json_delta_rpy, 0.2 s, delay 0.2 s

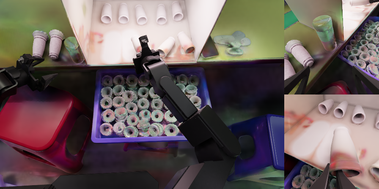R 598 -211 79, 80 30 -52, 35 -94 -1, 11. L 541 142 90, 65 -61 -45, -74 -64 -20, 79. Camera 107 -176 750, 42 -5 -91, -5 -100 3

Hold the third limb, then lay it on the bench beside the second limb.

{"right": {"position": {"x": -24.6, "y": 14.5, "z": -1.6}, "rotation": {"roll": 0.7, "pitch": 3.6, "yaw": 3.2}, "grip": 0.00}, "left": {"position": {"x": -18.8, "y": -17.7, "z": -6.0}, "rotation": {"roll": 0.0, "pitch": -4.3, "yaw": -7.5}, "grip": 0.80}}
